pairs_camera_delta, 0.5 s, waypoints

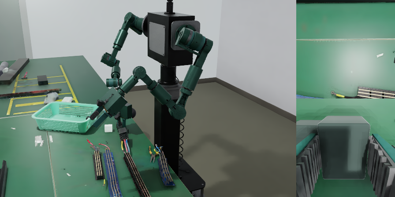R -173 180 2009, -1 94 35, -76 -23 60, 35. L -240 98 1378, -69 72 -2, -34 -30 89, 80. Base. Camera 907, 0 -94 -34

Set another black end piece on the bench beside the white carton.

R: position x=+0 y=+1 z=+1 rotation rx=+0.2 ry=+0.3 rz=-0.1 grip=+15 | L: position x=+0 y=+0 z=+0 rotation rx=-0.1 ry=+0.0 rz=+0.1 | base forward=+0 left=+0 turn_left=+0.0
